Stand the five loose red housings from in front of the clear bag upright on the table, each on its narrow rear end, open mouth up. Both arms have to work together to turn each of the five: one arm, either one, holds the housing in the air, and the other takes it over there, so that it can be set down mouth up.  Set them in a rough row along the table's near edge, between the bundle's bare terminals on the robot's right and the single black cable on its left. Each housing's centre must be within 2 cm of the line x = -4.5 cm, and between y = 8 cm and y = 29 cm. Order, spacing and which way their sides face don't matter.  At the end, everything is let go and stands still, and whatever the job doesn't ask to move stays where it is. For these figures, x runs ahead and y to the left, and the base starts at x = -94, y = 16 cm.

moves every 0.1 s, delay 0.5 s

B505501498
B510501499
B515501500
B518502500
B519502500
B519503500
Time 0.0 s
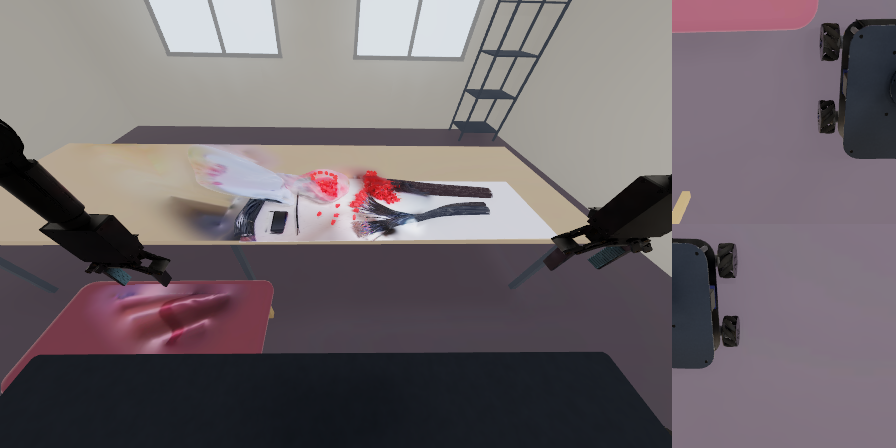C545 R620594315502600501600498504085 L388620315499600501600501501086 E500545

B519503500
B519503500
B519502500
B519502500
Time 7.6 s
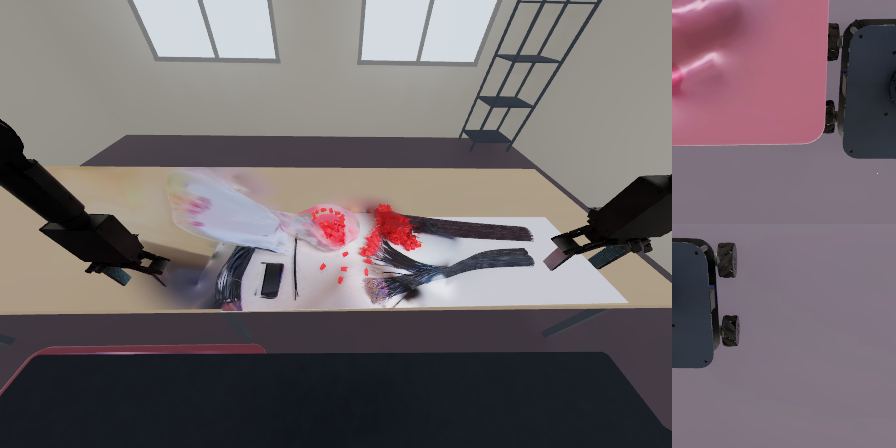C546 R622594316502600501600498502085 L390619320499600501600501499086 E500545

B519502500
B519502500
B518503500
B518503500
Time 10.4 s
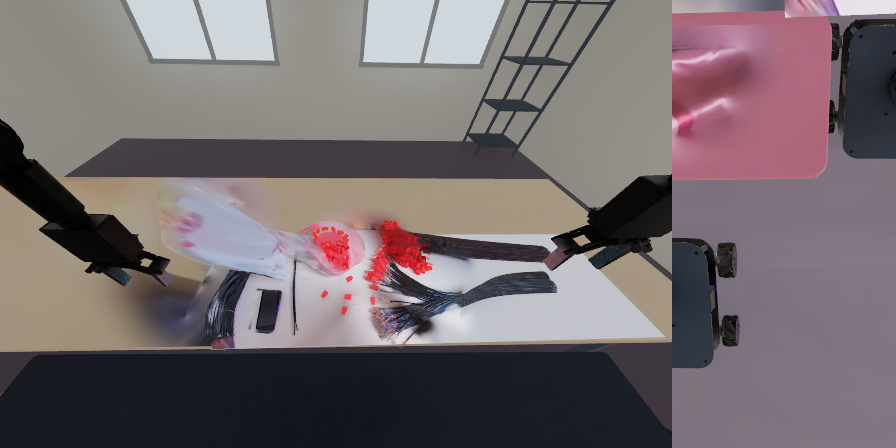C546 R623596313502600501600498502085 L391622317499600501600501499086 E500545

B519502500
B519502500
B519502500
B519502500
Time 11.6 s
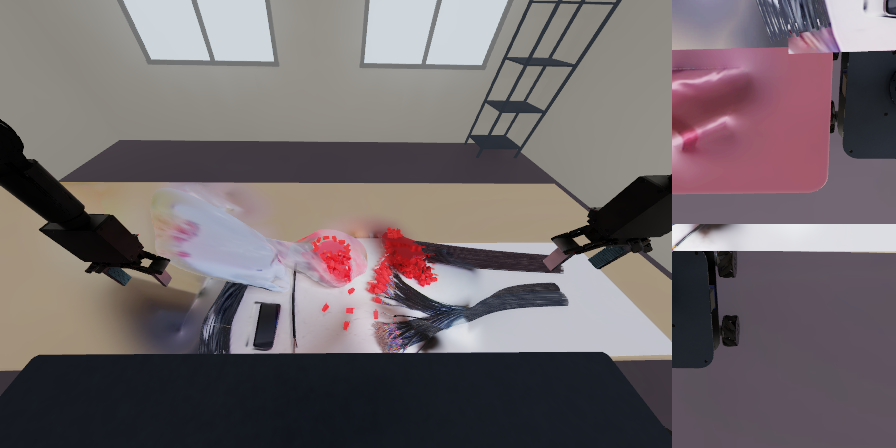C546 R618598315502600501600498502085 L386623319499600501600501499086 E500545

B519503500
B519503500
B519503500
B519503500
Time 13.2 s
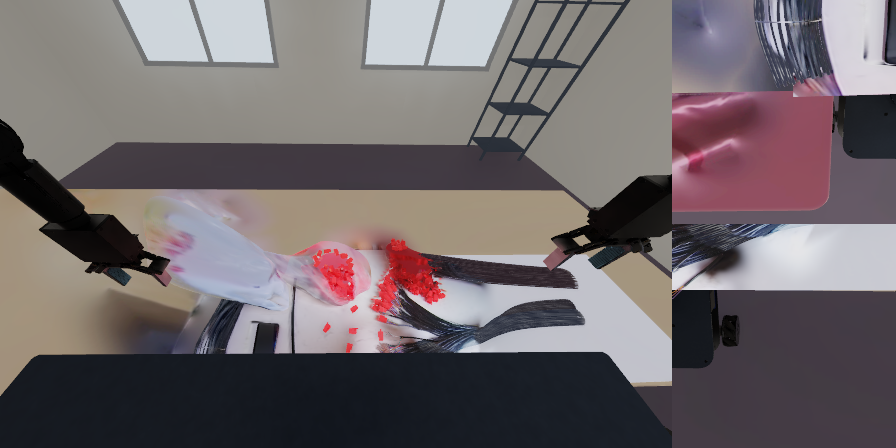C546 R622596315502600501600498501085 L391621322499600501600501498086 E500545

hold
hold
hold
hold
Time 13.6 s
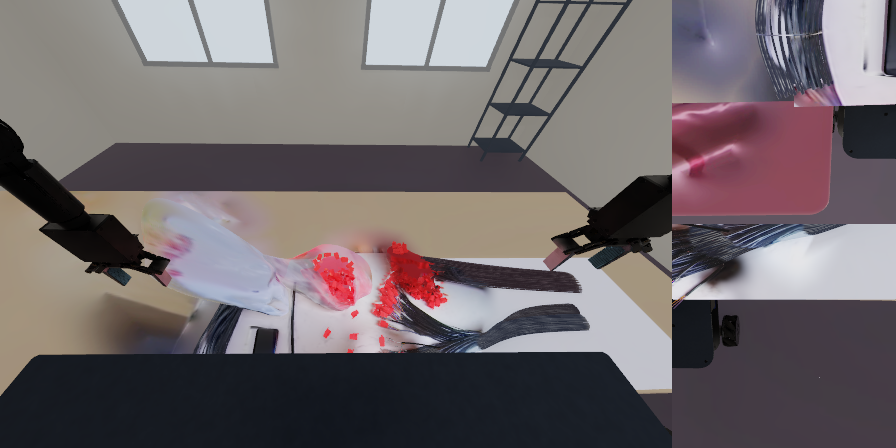C545 R621596314502600501600498502085 L390621319499600501600501498086 E500545

L500501501
L502502502500498500500
L504503503500496500500
L506505505500494500500
L507507507501492501500
L509509508501491501500
L512511509501489500500
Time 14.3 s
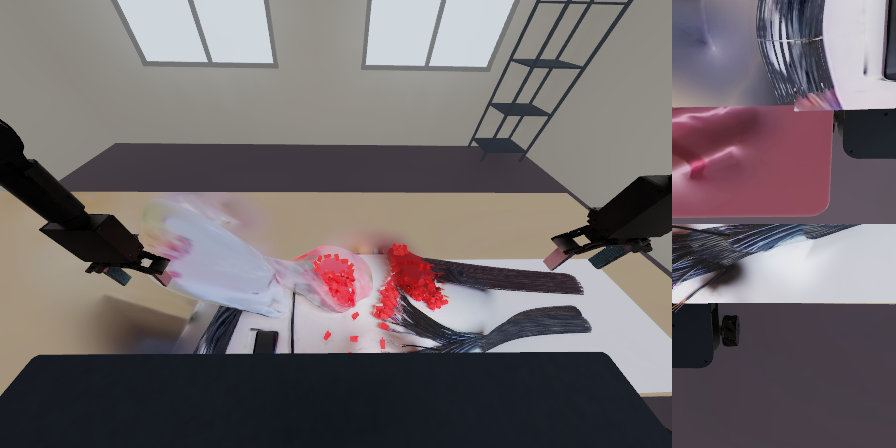C546 R622596314502600501600498503085 L391621317499600501600501500086 E500545

L514513510500488500500
L516514511500487500500
L519515511501486500500
L521517511501485500500
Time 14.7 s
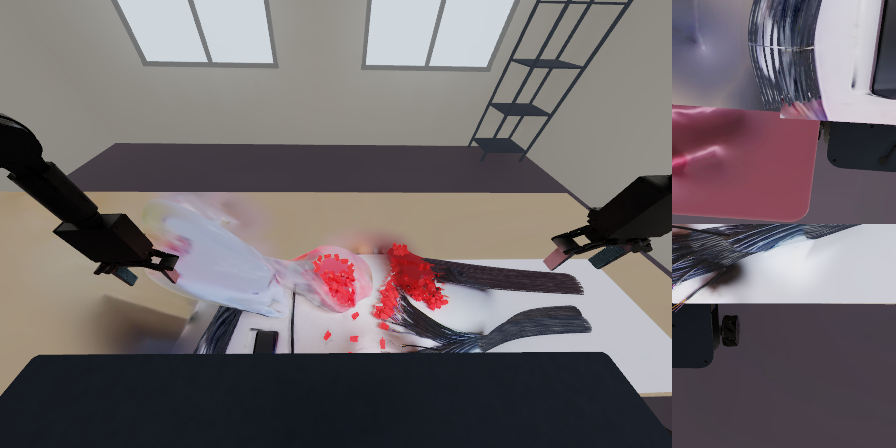C546 R622596314502600501600498503085 L394624320498600501599502512086 E500545

L523518510501484500500
L526519509501483499500
L529521508501483498500
L530522507501483498500
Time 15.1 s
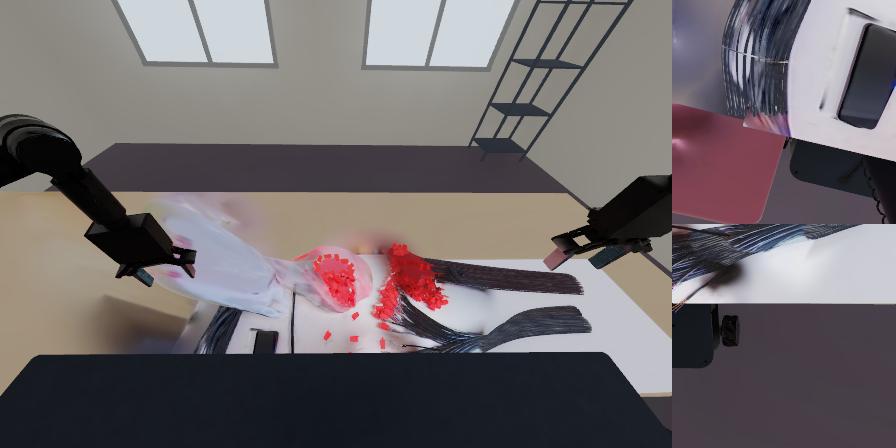C546 R622596314502600501600498503085 L401630324497600502594502533086 E500545

L532522505500483498500
L534523503500483497500
L536523502500483497500
L537522500500483497500
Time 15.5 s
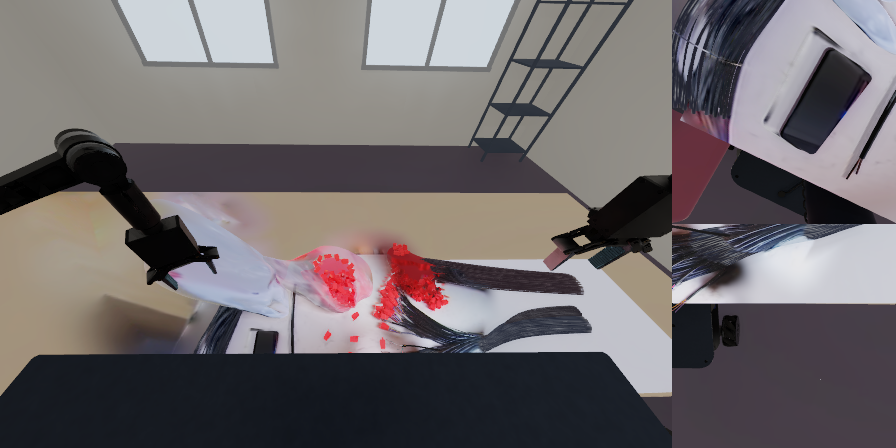C546 R622596314502600501600498503085 L411638329498600503582500557086 E500545

L539522498499483496500
L539522495499483496500
L538521494499484496500
L538519492498485496500
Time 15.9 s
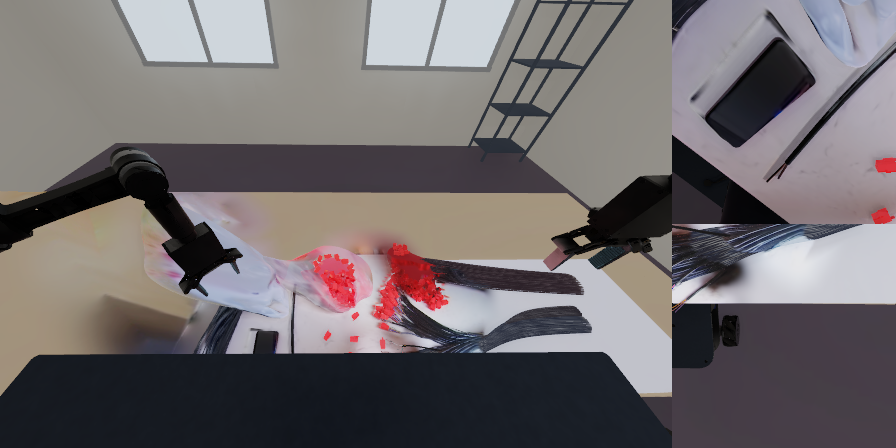C546 R622596314502600501600498503085 L425647330501600503563497577086 E500545

L537518491498485496500
L536517490498486496500
L534515489498487496500
L532513489497488496500
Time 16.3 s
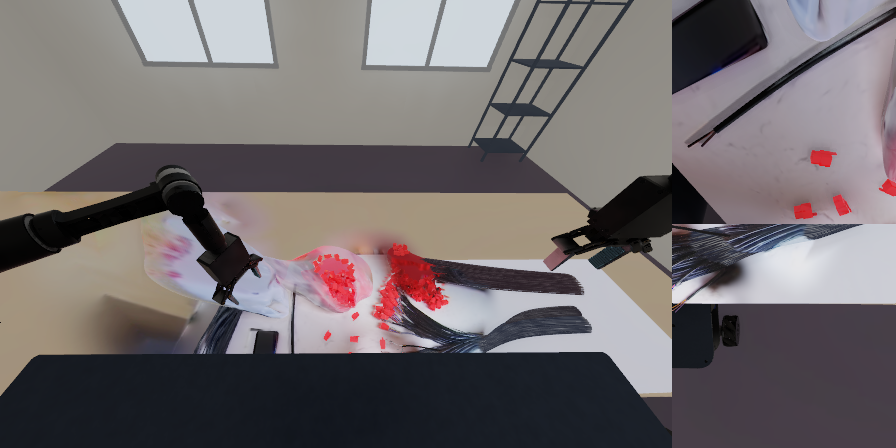C546 R622596314502600501600498503085 L439655330505600503543495590086 E500545

L529511490497489496500
L525509490498491497500
L521508491498493498500
L517506493498494498500
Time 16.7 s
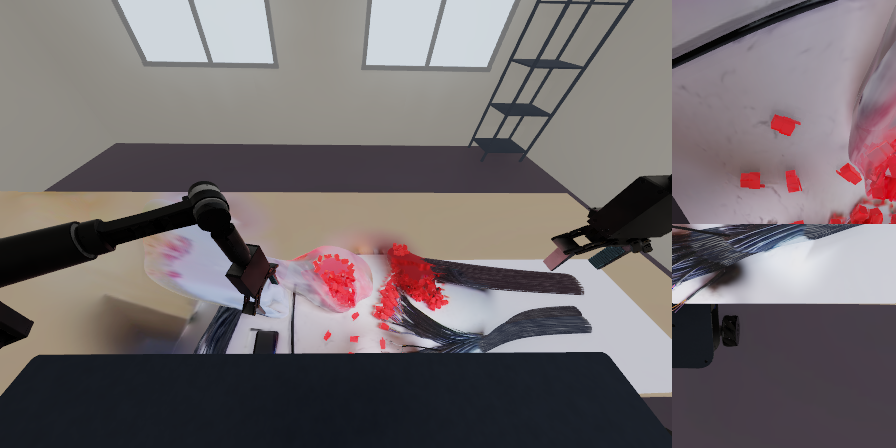C546 R622596314502600501600498503085 L456663326511599502518496598086 E500545

L513505494499495498500
L507503497
L503501499
hold
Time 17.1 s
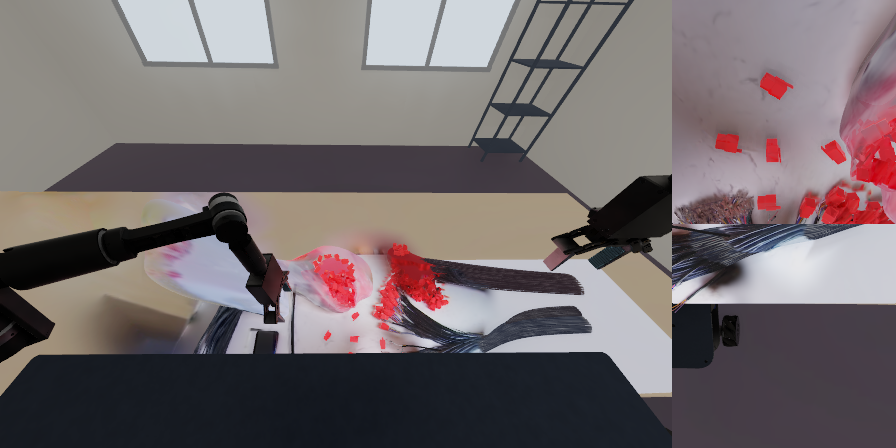C546 R622596314502600501600498503085 L467666322515599500504499600086 E500545

hold
hold
hold
R500501502
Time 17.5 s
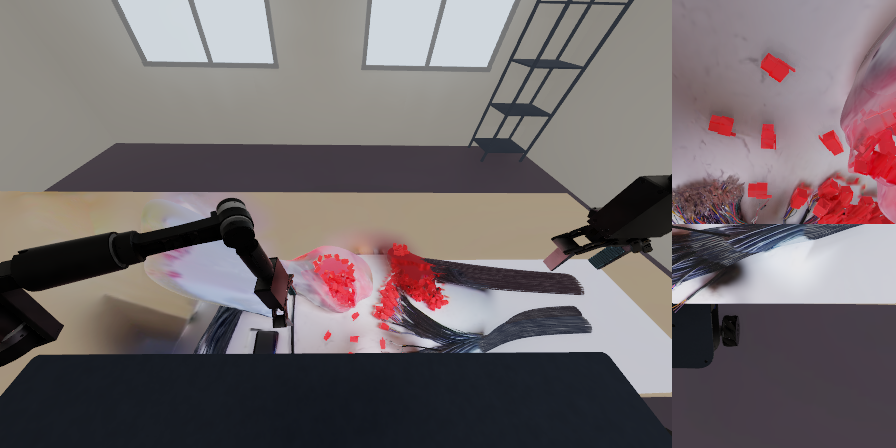C546 R622596314502600501600498503085 L470668321517599500499500600086 E500545

R499504508500502499500
R497508516500505497500
R495513523499507496500
R492519530499508495500
R488525535500509494500
R482532539501509494500
R476539542501510494500
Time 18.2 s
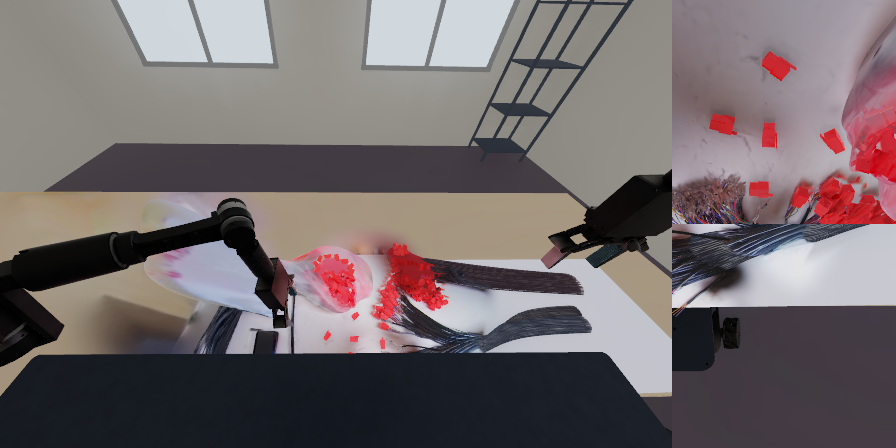C546 R622597316503600502600497500085 L470668320517599500499500600086 E500545

R468547542501510494500
R459555539502509495500
R450562535503508496500
R441568528503508498500
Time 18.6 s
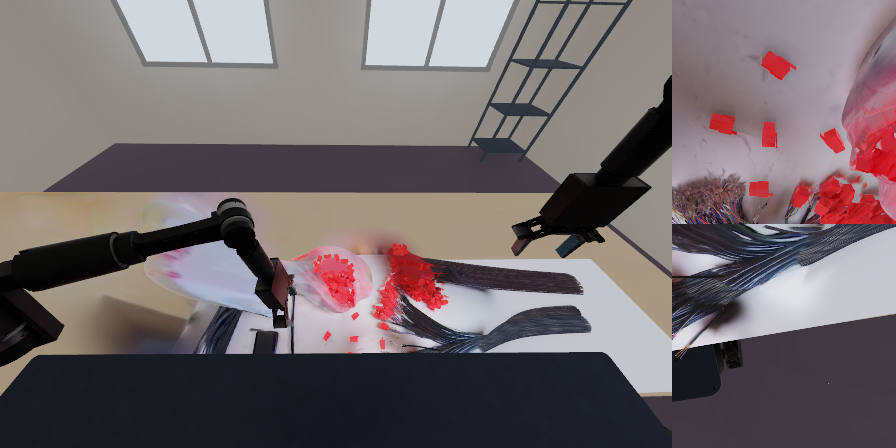C546 R617607332511599501598489484085 L470668320517599500499500600086 E500545

R432573519503507500500
R424576510503506501500
R417576499503506503500
R412573487502506505500
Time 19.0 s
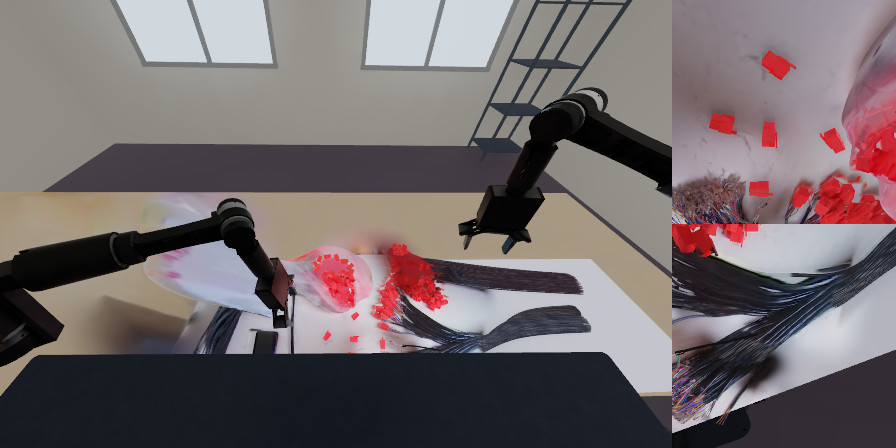C546 R601629349519598503593483468085 L470668320517599500499500600086 E500545

R410568477501506507500
R409562468501505508500
R412554462500505508500
R417544458499505508500
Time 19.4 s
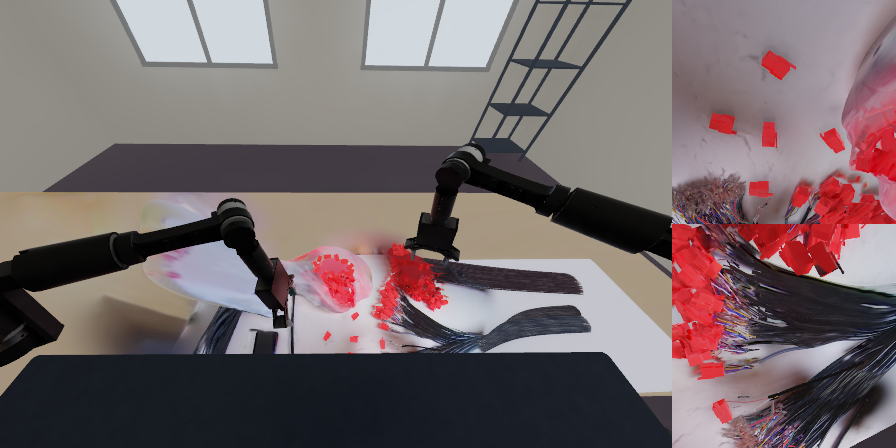C546 R571660354518598506589487455085 L470668320517599500499500600086 E500545

R424535457499505508500
R435526460499504508500
R447519466498503507500
R462512474498502505500
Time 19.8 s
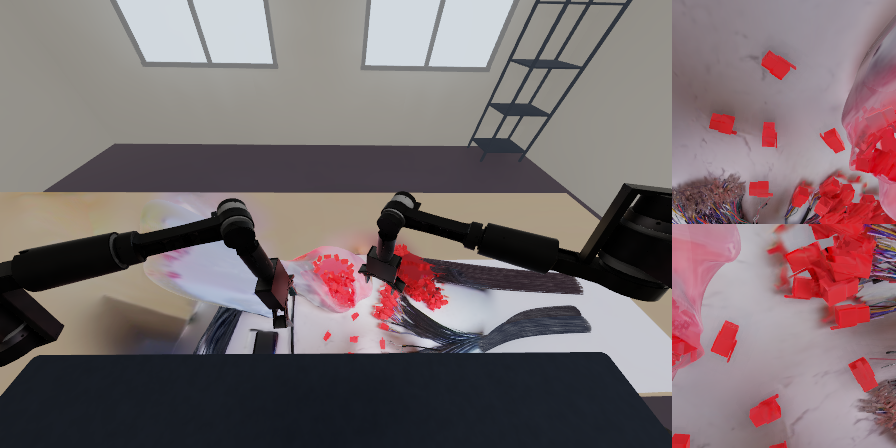C546 R534686343508599506584497446085 L470668320517599500499500600086 E500545

R477506484
R491503494
R498501499
hold
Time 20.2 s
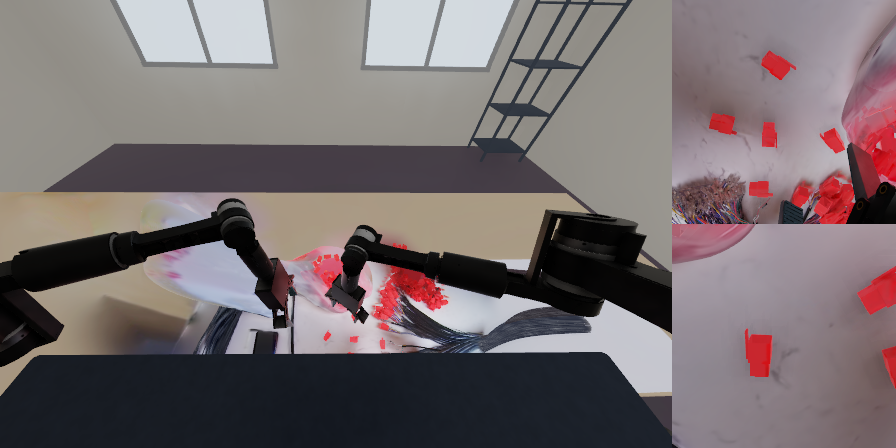C546 R507697327497600504580505440085 L470668320517599500499500600086 E500545

hold
hold
R500504500500501500495 L502504497500500499495
R499508500500501500495 L504509494500500497495
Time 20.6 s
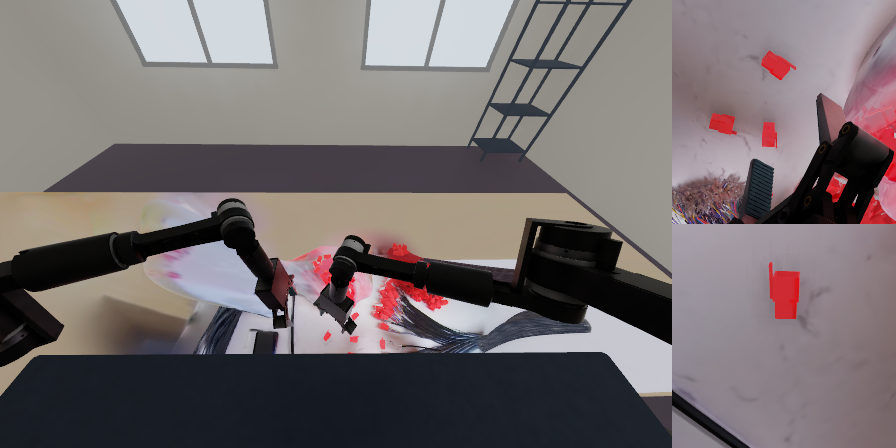C546 R501699323495600504580506440085 L470668320517599500499500600086 E500545

R499509499500500500495 L506511492500500496495
R499508499500500500494 L505511493500500496494
R499507500500500500494 L505509493500501497494
R499507500500500500495 L504509494500501497495
R500506500500500500494 L504508494500500496494
R500506500500500500494 L503507495500500496494
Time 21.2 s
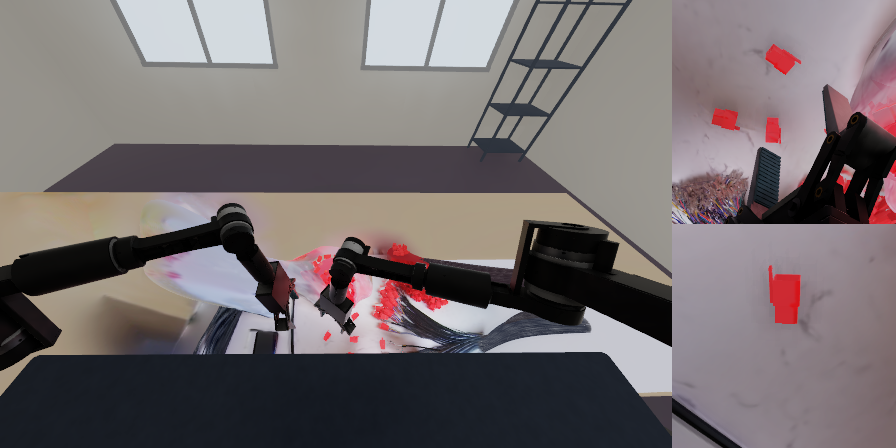C546 R501701323495600504579506439080 L472671318520598500499500600080 E500545

R499505500500500500495 L503507496500500497495
R499505499500500500494 L503506496500500497494
R499504499500500500494 L503505496500500496494
R500504500500500500495 L502505497500500496495
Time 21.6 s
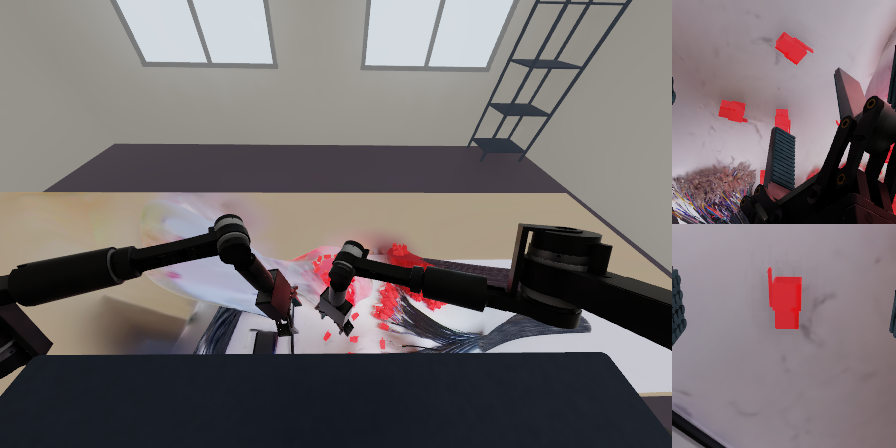C546 R501704323495600504579506439073 L474674316525597500500500600073 E500545

R499504500500500500494 L501505497500500497494
R499504500500500500494 L501504497500501497494
R499504499500499500495 L502503497500501497495
R500504499500499500494 L502504498500500496494
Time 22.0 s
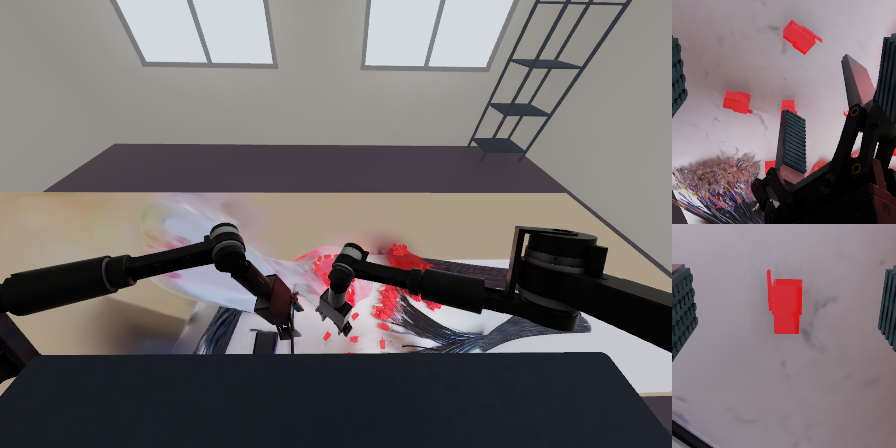C546 R500706323495600504579506438062 L475677314530595500500500600064 E500545

R499504499500500500494 L502504498500500496494
R499503499500500500495 L501504498500500497495
R499502499500500500494 L501502498500500498494
R499502500500500500494 L501502498500500498494
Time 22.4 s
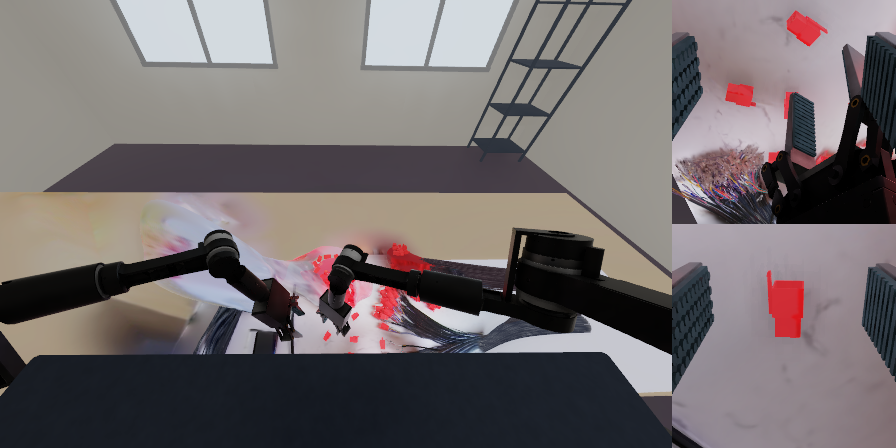C546 R500708323495600504579506439053 L476679313535594500500500600054 E500545

R499502500500500500495 L501502499500500498495
R499502499500500500494 L501502499500500498494
R500502499 L501502498
R499502499 L501502498500500498500
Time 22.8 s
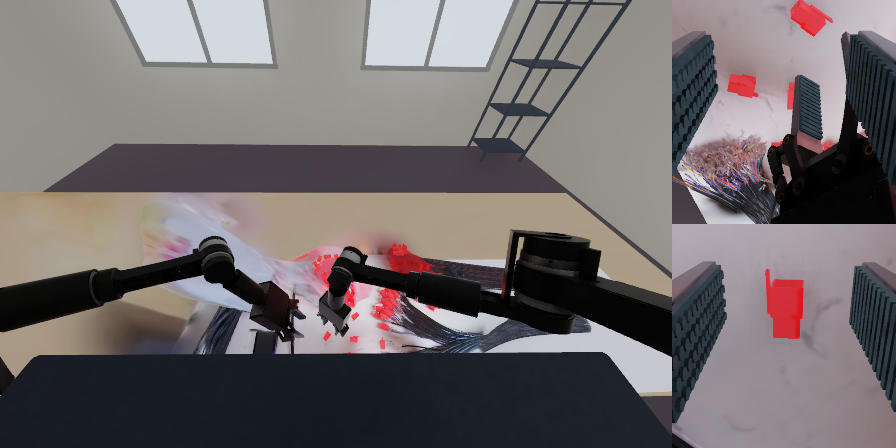C546 R500709322495600504579506439046 L477680313539592500500499600047 E500545

R499502499 L502502498
L501502499500500498500
R499501499
R499502499 L500502499500500498500
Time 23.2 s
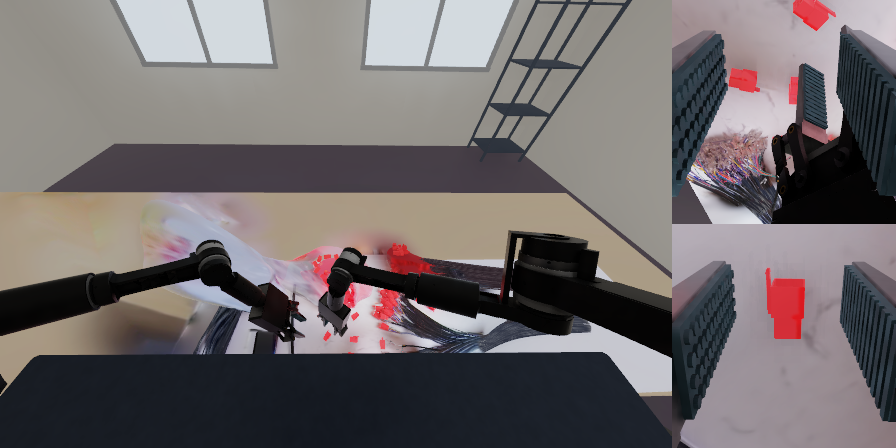C546 R499710322495600504579506439038 L477681312541591500501499600040 E500545

R499502499 L501502499
R499502499 L501502499500500498500
hold
R499501499 L500501499
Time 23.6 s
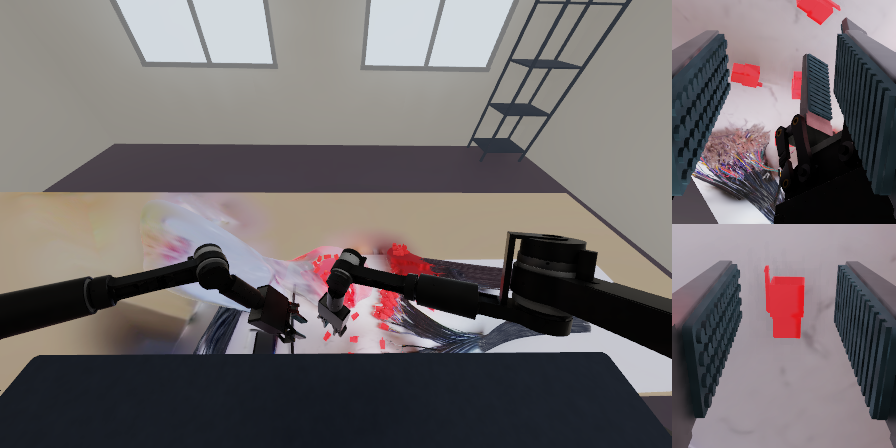C546 R499710322495600504579506439035 L477681311544590500501499600039 E500545

R499501499 L500501499500500499500
R499502498 L501502499
R499502498 L501502499500500498500
hold
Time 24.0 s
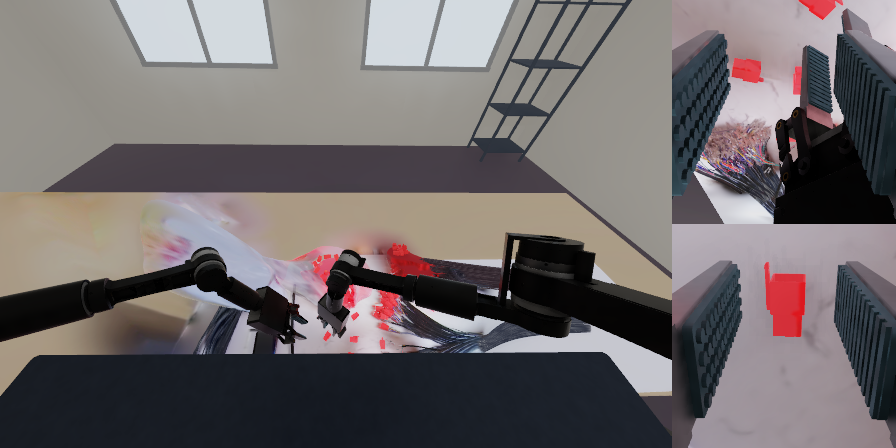C546 R499711321495600504579506439035 L478682311546589500501499600039 E500545

hold
hold
hold
hold
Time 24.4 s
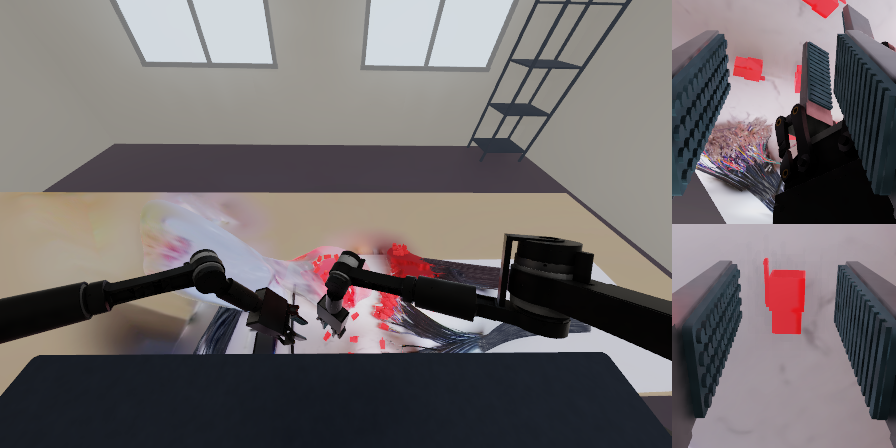C546 R498712321495600504579506439035 L478682310547588500501499600038 E500545

R497504498 L500503496500500499500
R495508495 L500506492500500498500
R494510493 L500508491500500497500
R494510493 L500508491
R494509493 L500507490500500498500
R494509492 L501507490500501497500
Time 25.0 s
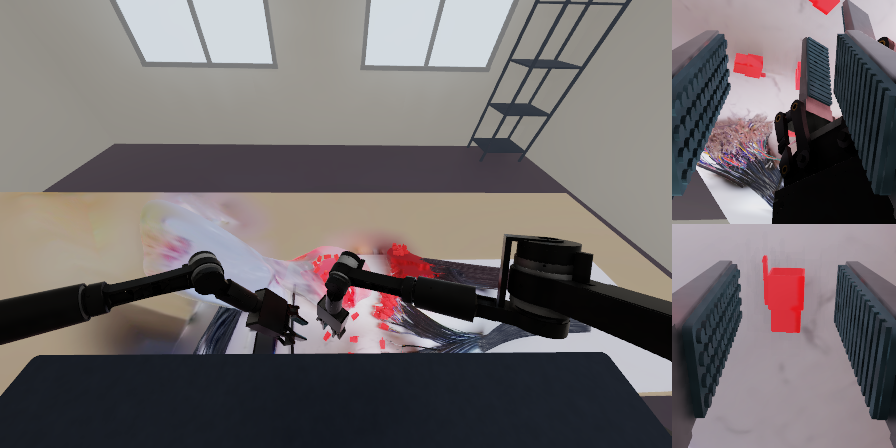C546 R498712321495600504579506439035 L478683310549587500501499600038 E500545

R494508494500500500495 L501507491499500497500
R495507495500500500495 L500507491499500497500
R496506496500500500494 L500507491
R497505496 L500507491500500498500
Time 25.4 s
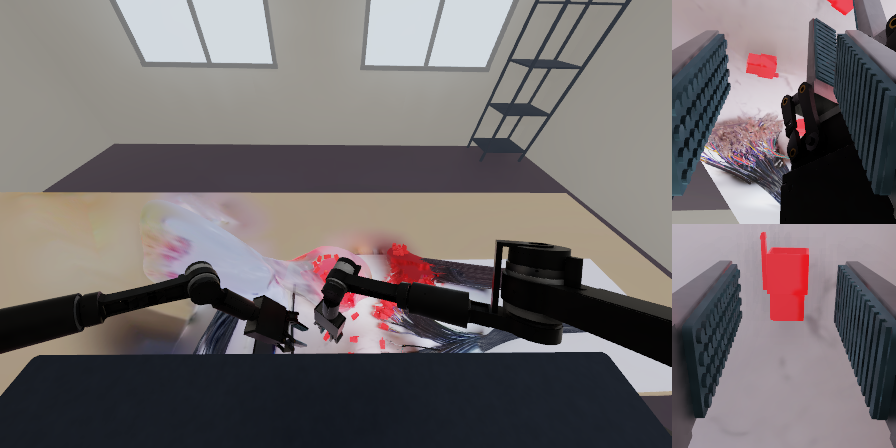C546 R496716318495600504579506439035 L479686306552585500501499600038 E500545

R498503497500500500495 L501507490500500497500
R498502498500500500495 L500508490
R499501500500500500494 L500508491500500498500
R500500500500500501494 L501507491500500497500
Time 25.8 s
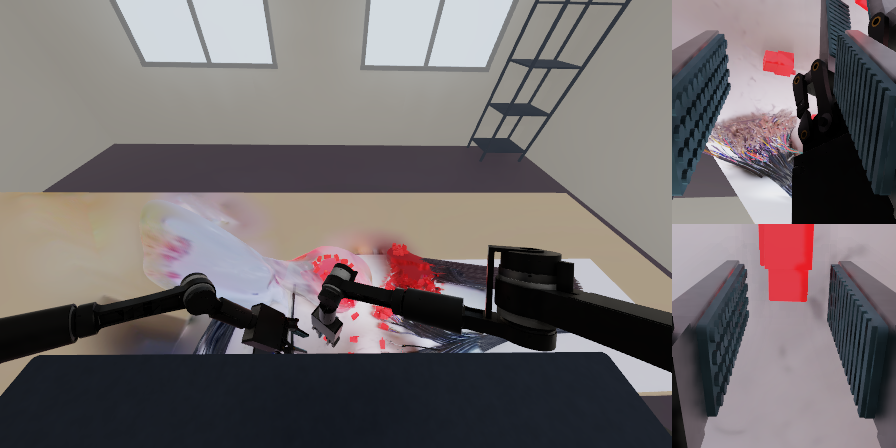C546 R494720316495600504579506439030 L479689302555583499502499600038 E500545

R500500500500500500495 L500507491500499497500
R501500500500500500494 L500507490500500497500
R500500500500500500494 L500507490
R500500500500500500495 L500507491499500498500
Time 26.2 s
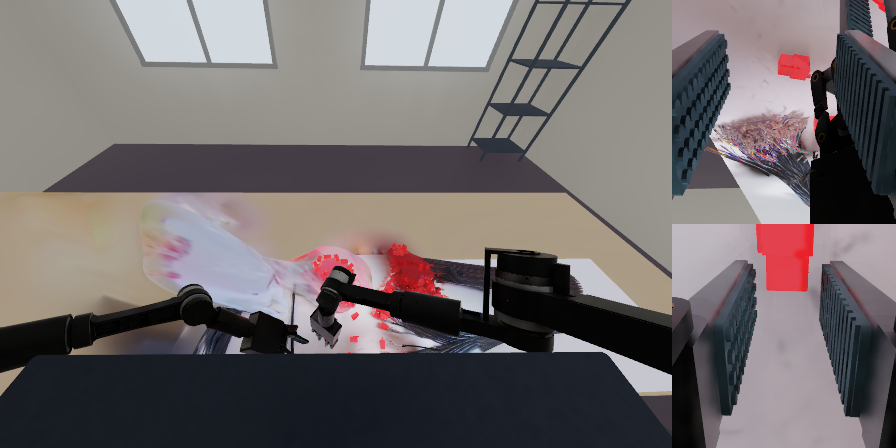C546 R493720315495600504579506439024 L479692298558582500503499600038 E500545

R500494500500500500495 L500507491500500497500
R500488500500500500495 L500507491
R500492501500500500495 L500505494
R501494500500496501507 L500505495500500498500
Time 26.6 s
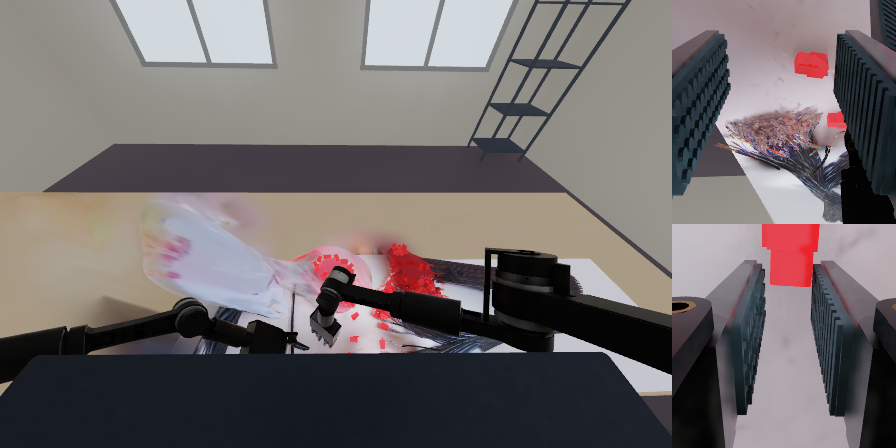C546 R492720315494600504579507440016 L480694295561579500503498600038 E500545

R501491499500492503500 L501506492500500497500
R503492499501487504500 L501507491499499497500
R504494499502483505500 L502508492500500497500
R505496497502483505500 L505508496
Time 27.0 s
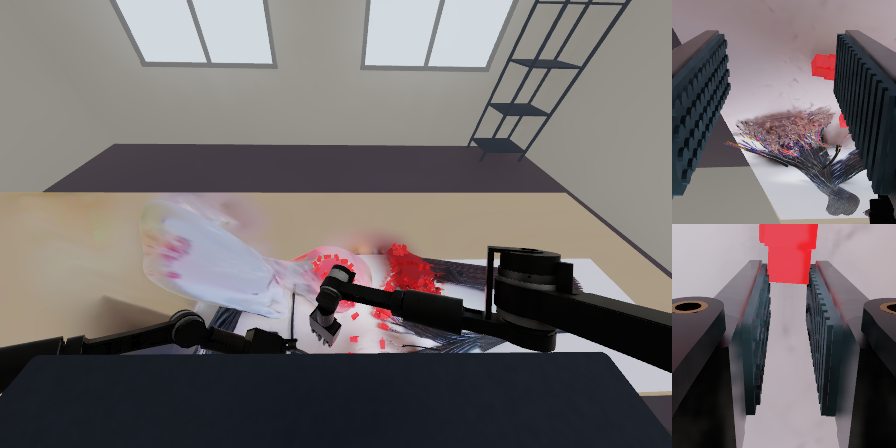C546 R492718315494600504579507440013 L480697291563577500502499600038 E500545

R506497496502483505500 L508507499499500498500
R506498496503483505500 L509504503500500497500
R507499496503484506500 L508502506500500497500
R507500495503483506500 L507500507
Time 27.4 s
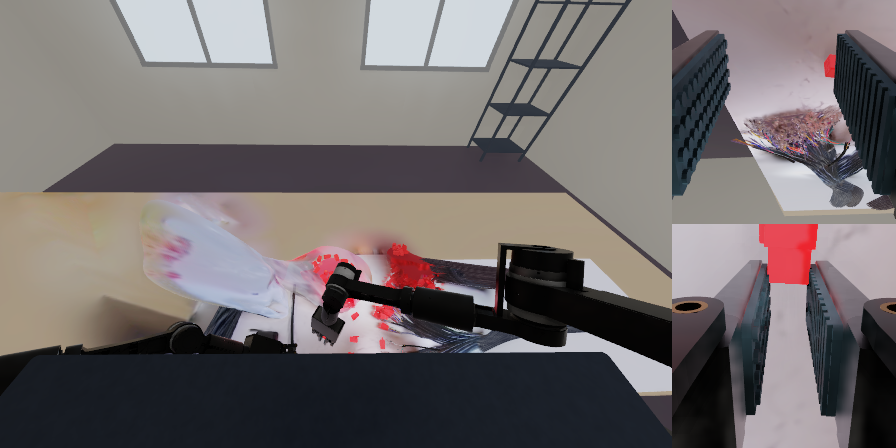C546 R493714314488599504589512456013 L480700288567575500503498600038 E500545

R507501495503483505500 L507500507500500498500
R506501495504484505500 L506500507500500497500
R506500495505484506500 L505500506499499497500
R506500495505484506500 L505500506499499497500
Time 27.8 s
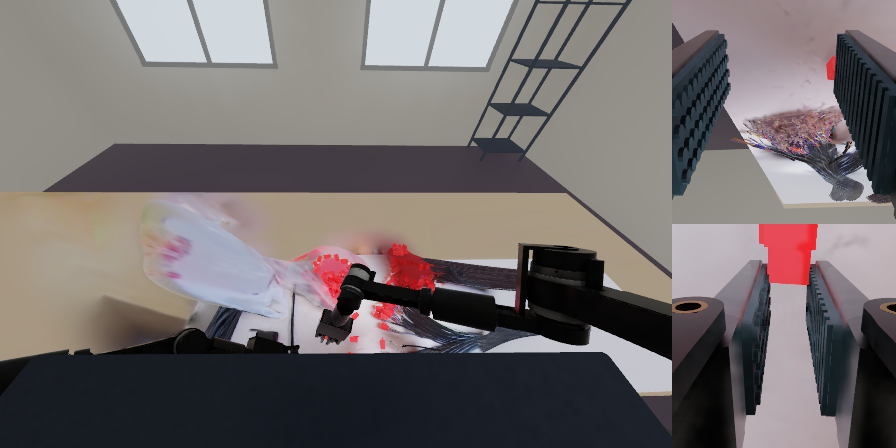C546 R494713312479598504596521481013 L483702289569572500503497600038 E500545

R507501495505484505500 L505500505500500497500
R506501495505484505500 L504500504
R506501495506484506500 L504500504500500498500
R506501495506484506500 L504500504500500497500
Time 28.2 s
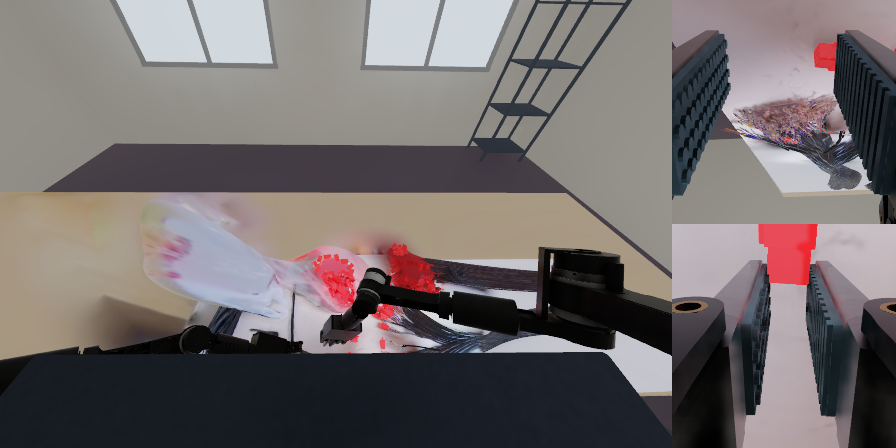C546 R496713311471596503596529505013 L485702292571570500503497600038 E500545

R507501494506485505500 L503500504499500497500
R506500495507485505500 L503500503500500497500
R506500495507485506500 L503499503
R507500495507486506500 L502500503499500498500
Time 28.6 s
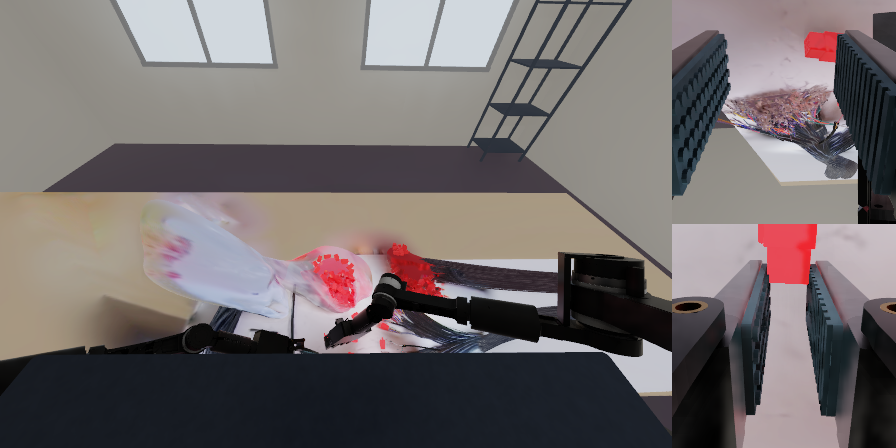C546 R498713308461592502587536535013 L487702294574567500503497600038 E500545

R507501495508486506500 L503500503500500497500
R506500494508485506500 L503500503
R506500494508486505500 L503500502499500497500
R506499495509487506500 L503500503500500497500
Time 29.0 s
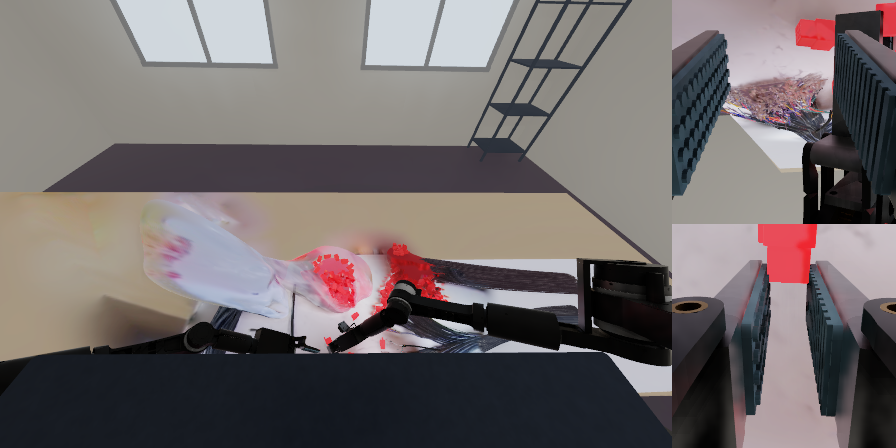C546 R500713306454589502574537556013 L488702295576565500503497600038 E500545

R506499495509487506500 L503500503500500498500
R505500497504493503500 L501500501
R503499497504494503500 L501500502500500498500
R503498497507491504500 L502500502
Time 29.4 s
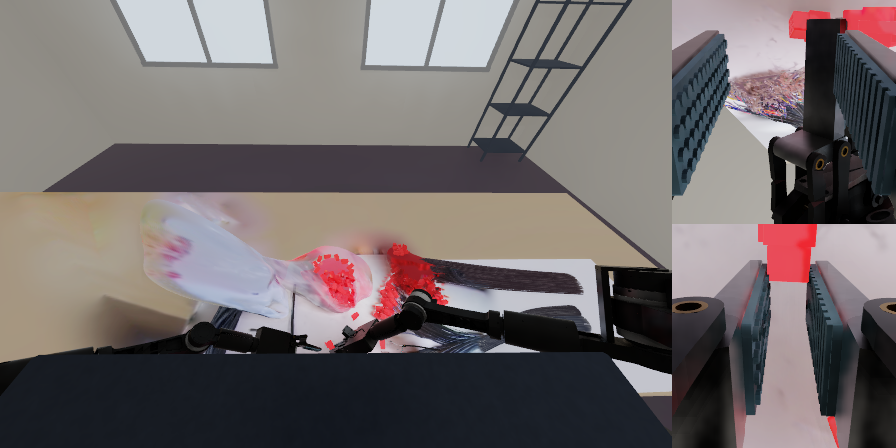C546 R503712304445584501553534578013 L490702297579561499504496600038 E500545

R504499497506492503500 L502500501
R503498497505493503500 L501500502500500498500
R502497498505493504500 L501500502
R502497498505494503500 L501500502
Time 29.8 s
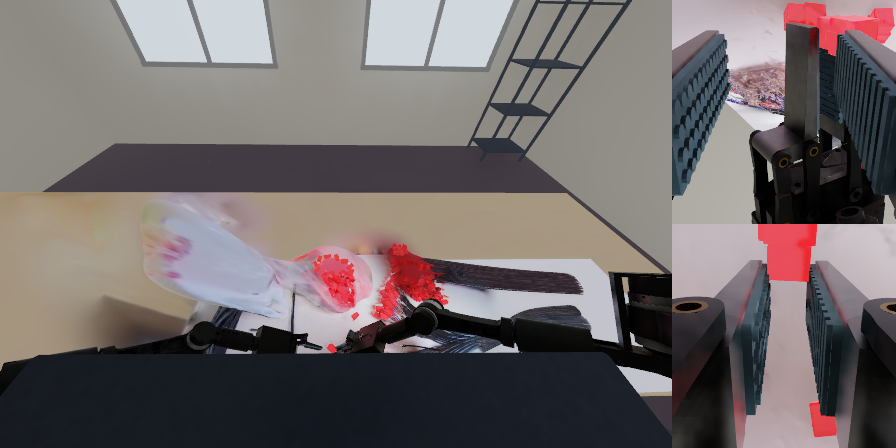C546 R504712302439580500537528589013 L490702298581559500504496600038 E500545

R502498498504495503500 L501500501499500499500
R502498498505495503500 L502500501
R502498498504496502500 L502500501500500499500
R502498498504496502500
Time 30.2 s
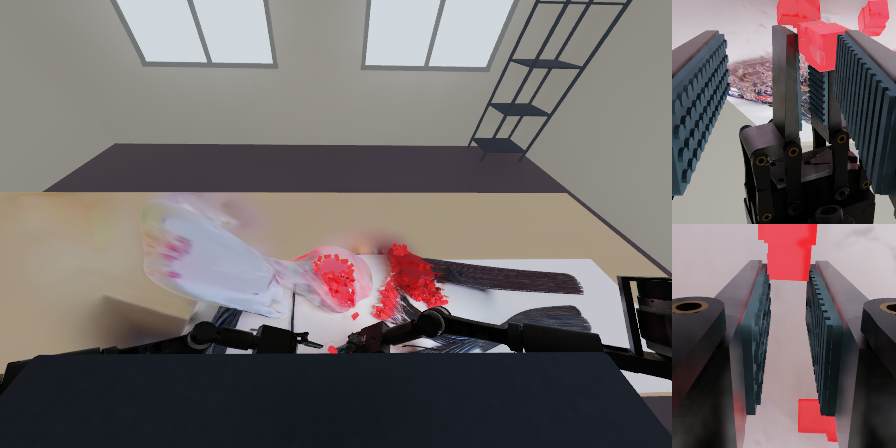C546 R505710301435576499524521595013 L491702299582558500504496600038 E500545

R501498499503496502500 L500500501
R501499499503496502500 L501500501500500499500
R501499499503496502500
R502499499503497502500 L501500501
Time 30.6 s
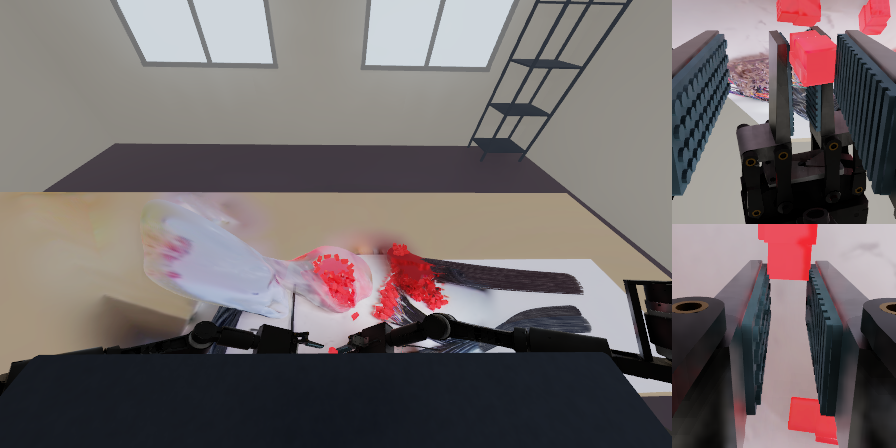C546 R505710301433574500516515597013 L492702299582557499503497600038 E500545

R501498499503497502500 L501500502500500498500
R501498498503497502500 L501500502
R502498498504496502500 L501500501
R502498499504496502500 L502500501
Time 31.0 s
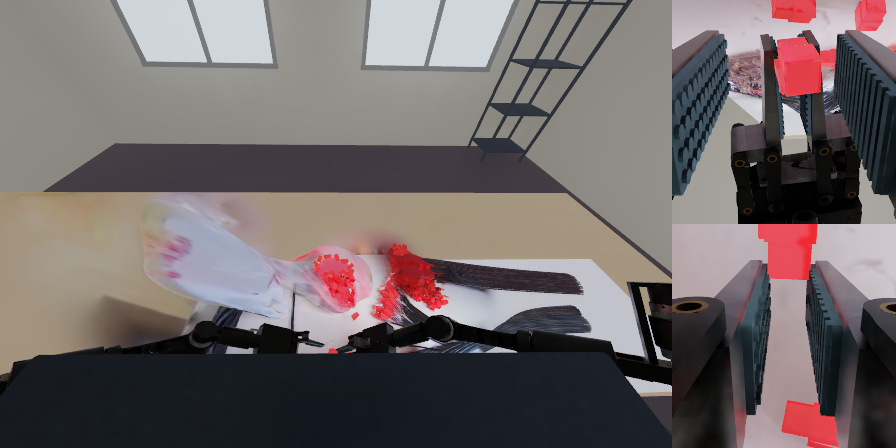C546 R505709300430571499508509599013 L492702299583556499503496600038 E500545

R502498499503497502500 L501500501500500499500
R501499499502498501500
hold
hold
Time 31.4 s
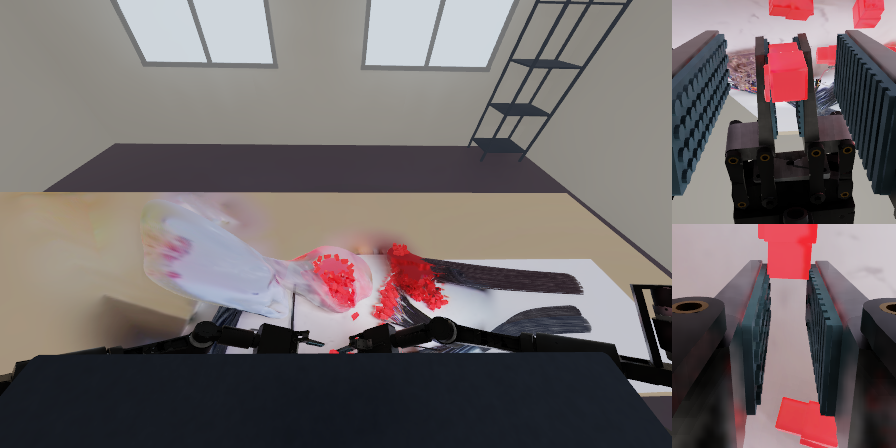C546 R506708299428569499502504600013 L492702300584554499503496600038 E500545

hold
hold
L506500499498500500500
L511500497496500500500
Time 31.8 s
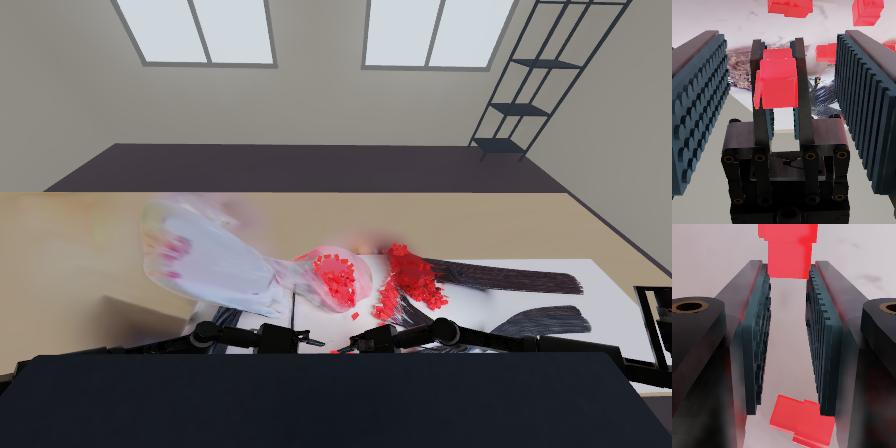C546 R507708299427568499499500600013 L492702300584554499503496600038 E500545

L513500497497500500500
L512501498497500501500
L511501498498500501495
L509502499500500500495
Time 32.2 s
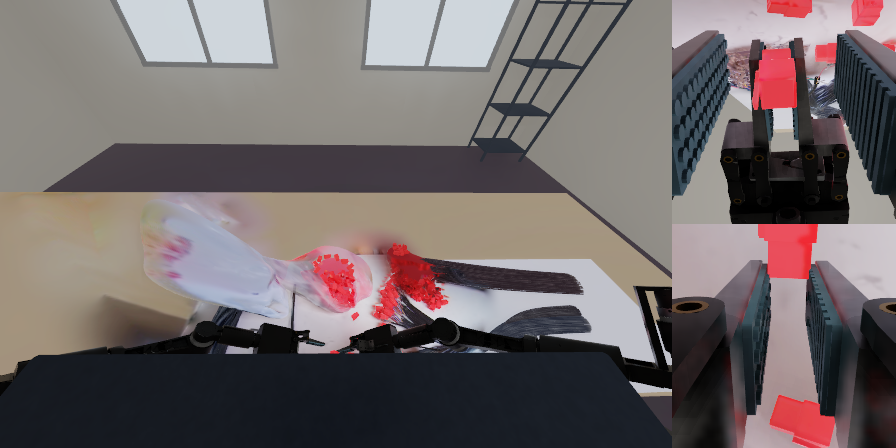C546 R507708299427568499499500600013 L493702300584554499503498600038 E500545

L507502500500500499494
L505502500
L504501500500500500495
L503500500500500500495
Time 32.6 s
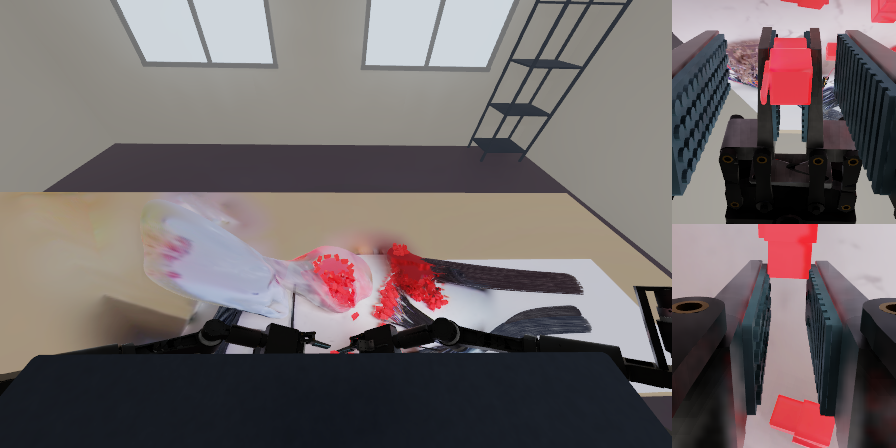C546 R507708299427568499499500600013 L498702299584554496503502600038 E500545

L502500500500500500494
L501500500500500500494
L500500500500500500495
L500500500500500500494
